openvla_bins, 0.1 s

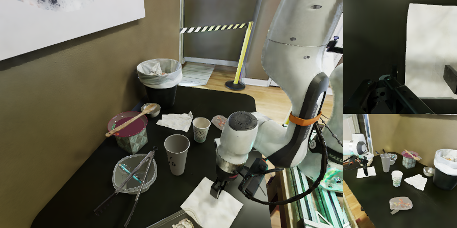R 190 290 633, 2 80 60, -69 45 -57, 68. Camera 645, -2 -80 -60

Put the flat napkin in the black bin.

128 130 129 128 128 128 197
